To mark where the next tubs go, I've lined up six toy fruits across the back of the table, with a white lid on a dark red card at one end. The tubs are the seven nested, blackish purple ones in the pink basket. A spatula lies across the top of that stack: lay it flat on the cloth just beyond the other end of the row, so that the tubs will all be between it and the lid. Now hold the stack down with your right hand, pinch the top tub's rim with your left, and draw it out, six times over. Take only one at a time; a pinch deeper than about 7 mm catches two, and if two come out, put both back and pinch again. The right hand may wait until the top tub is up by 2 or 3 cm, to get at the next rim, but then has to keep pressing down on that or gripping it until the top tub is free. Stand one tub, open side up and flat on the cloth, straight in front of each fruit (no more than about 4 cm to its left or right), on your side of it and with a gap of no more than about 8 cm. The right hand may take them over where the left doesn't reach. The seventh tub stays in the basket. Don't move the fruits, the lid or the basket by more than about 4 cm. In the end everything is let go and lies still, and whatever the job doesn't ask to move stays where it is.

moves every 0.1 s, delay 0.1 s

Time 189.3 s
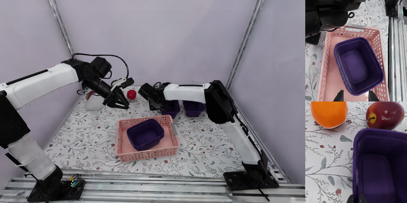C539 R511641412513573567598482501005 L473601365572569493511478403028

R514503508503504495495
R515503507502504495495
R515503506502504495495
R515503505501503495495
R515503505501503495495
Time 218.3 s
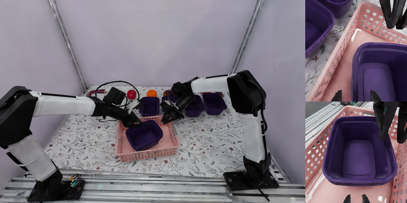C539 R513633370428553455448501586011 L484636372568570521547480414032

hold
hold
hold
L500499500500500500468
L500499500500500500468
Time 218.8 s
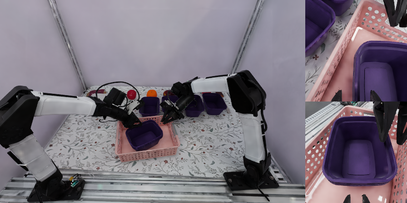C539 R513633370428553455448501586011 L484636372567571521548480414018

L500499500500500500483
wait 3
L500491500501500499496
L500483500
L500480500503500496496
L500476500504500493496
L499476500505500491496
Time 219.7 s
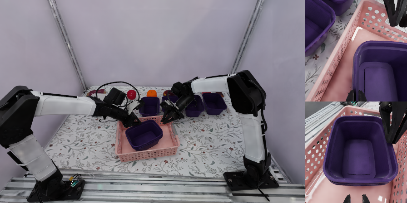C539 R513633370428553455448501586011 L484636372567571521548480415005

L499477499506500490496
L500481498505501491496
L500482500504501493496
L501482501503501494496
L501483501503501494496
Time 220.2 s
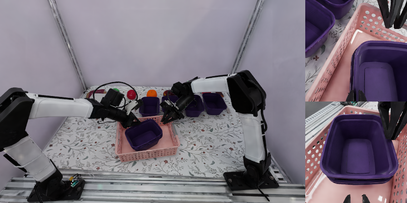C539 R513633370428553455448501586011 L483634371570568523547480414005

L501483501503501494496
L501483501503501494496
L501483501503501494496
L501484501503501495496
L501489501502501497496
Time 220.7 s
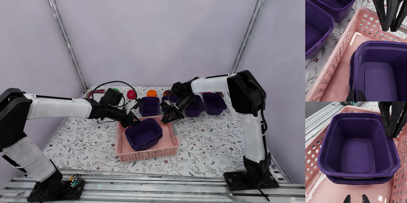C539 R513633370428553455448501586011 L483631371573564524546480414005

L500496501
hold
L499502501
L500503501
L500502500
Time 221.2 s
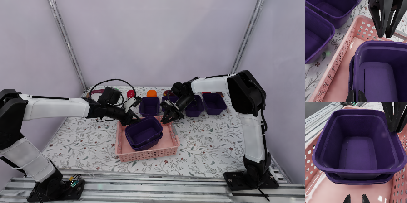C539 R513633370428553455448502586011 L483629371574563524545480413005

L500502500
L500502500
L500502500
L500502500
L500502500
L500502500
R494500496 L498502499
R488500492500501500500 L496502498
R482500489500502500500 L496502498
R479501486 L496501498
R485499490 L496501498
R488496495503503501500 L496501498
R492495499503503502500 L496501499
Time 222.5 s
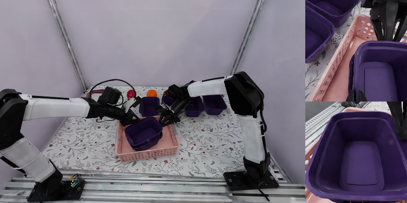C539 R507636365429553454449506586011 L483630371573564523546479413005

R493494499504502502500 L497500499
R495493499504501503500 L497500499
R498496499504500503500 L498499499
R499498499504500503500 L500498498
R500498499503500502500 L500497499
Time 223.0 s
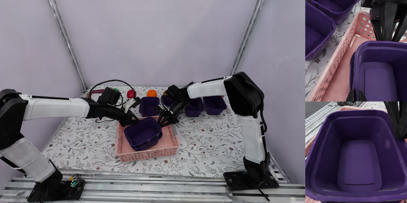C539 R506637366428553456451505587011 L482631371573564523546480413005

R501500498 L500498499
R502502498 L501499500
R503504499
R504506499
R505506499
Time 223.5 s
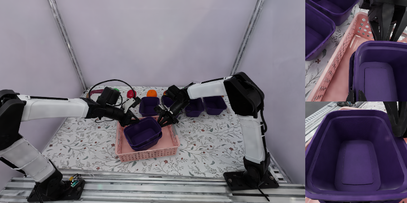C539 R505637366427552456450503587011 L482630371573564524546480413005

R504506498
R504506498
R504506497
R504506497
R504506497
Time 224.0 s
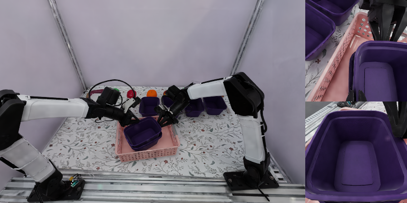C539 R505637366426551456450502587011 L482630371573564524546480413005

R504505498
R504505499
R504505499
R503505499
R503505499
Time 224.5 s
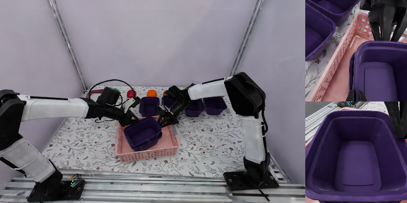C539 R505637366426551457450501587011 L482630371573564524546480413005

R502504500
R502504500
R502503499
R502503499
R502503499
R502503500
R502503500
R502503500
R502503499
R501503499
R501503499
R501503500
R501503500 L497492496499500501496
R501503500 L494482492498499503496
R501503500 L492473491497499505496
R501503500 L489465490497499506496
R501503500 L483459490497499506496
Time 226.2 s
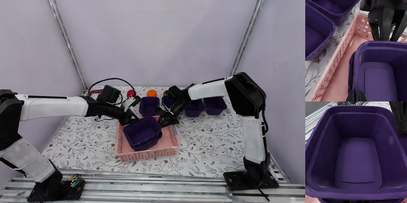C539 R506637366426552457450500587011 L482626371572565523546479414005

R501503500 L478460488497499507496
R501503500 L469474499497494507496
R501503500 L461486511497489506496
R501503500 L454496523497484505496
R501503500 L464498518498487504496
